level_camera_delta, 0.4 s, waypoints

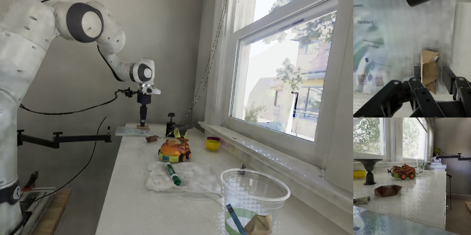R -173 191 1050, 0 100 0, -22 0 97, 36. Camera 232, 1 13 99, 100 -8 0

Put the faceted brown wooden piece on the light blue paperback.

R528445424500466500506
